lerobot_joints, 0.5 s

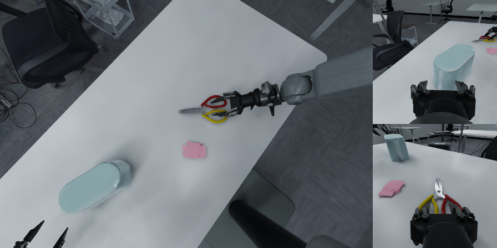R joints 26 29 -120 89 80 28 -8, 506 -245 15, 58 59 -56, 71 -70 0, 54. L joints -12 -49 85 -10 -84 -22 82, 628 418 125, 36 -73 -58, -90 -44 0, 81. Camera 444 -1 755, 14 -16 -98, -75 -66 0
{"right_j1.pos": 26.4, "right_j2.pos": 28.7, "right_j3.pos": -119.8, "right_j4.pos": 88.8, "right_j5.pos": 80.2, "right_j6.pos": 28.3, "right_j7.pos": -8.3, "right_grip.pos": 60, "left_j1.pos": -11.7, "left_j2.pos": -49.0, "left_j3.pos": 84.8, "left_j4.pos": -10.4, "left_j5.pos": -83.9, "left_j6.pos": -22.3, "left_j7.pos": 82.0, "left_grip.pos": 90}

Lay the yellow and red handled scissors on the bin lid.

{"right_j1.pos": 24.3, "right_j2.pos": 28.6, "right_j3.pos": -117.6, "right_j4.pos": 88.1, "right_j5.pos": 79.6, "right_j6.pos": 28.0, "right_j7.pos": -8.3, "right_grip.pos": 59, "left_j1.pos": -11.7, "left_j2.pos": -49.0, "left_j3.pos": 84.3, "left_j4.pos": -10.2, "left_j5.pos": -83.6, "left_j6.pos": -22.2, "left_j7.pos": 82.0, "left_grip.pos": 90}
